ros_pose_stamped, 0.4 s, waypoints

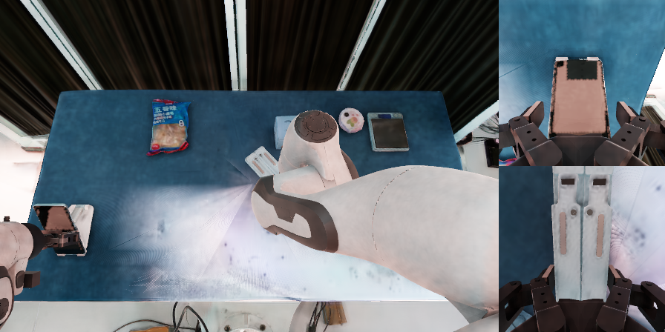R 477 -99 68, -1 1 -100, -70 71 1, 58. L 320 442 93, 29 5 -96, -7 100 3, 85. Camera 207 -9 870, 38 2 -93, 7 -100 1
right_pose: {position: {x: 0.4767, y: -0.0986, z: 0.0685}, orientation: {x: 0.380, y: -0.925, z: -0.005, w: 0.002}}
right_gripper: {position: 0.0581}
left_pose: {position: {x: 0.3198, y: 0.4424, z: 0.0926}, orientation: {x: -0.035, y: 0.989, z: 0.018, w: 0.146}}
left_gripper: {position: 0.0849}

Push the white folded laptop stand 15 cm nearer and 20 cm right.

right_pose: {position: {x: 0.4532, y: -0.1625, z: 0.0712}, orientation: {x: 0.491, y: -0.871, z: 0.002, w: 0.000}}
right_gripper: {position: 0.0180}
left_pose: {position: {x: 0.3440, y: 0.4336, z: 0.1928}, orientation: {x: -0.077, y: 0.990, z: 0.010, w: 0.119}}
left_gripper: {position: 0.0850}
